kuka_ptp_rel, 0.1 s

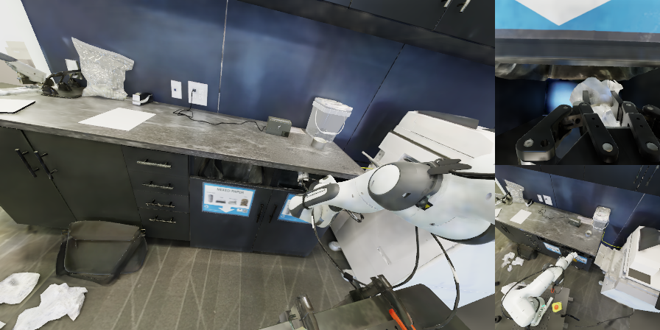R joints -25 98 13 -60 -6 222 -15, 772 -236 -147, 87 -25 -42, 26 96 -4, 32. Camera 122 343 380, 81 -26 -53, -19 -97 18

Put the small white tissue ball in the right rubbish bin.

PTP_REL {A1 0.11, A2 0.00, A3 -0.09, A4 0.01, A5 0.29, A6 0.05, A7 0.02}
GRIP(71.5)
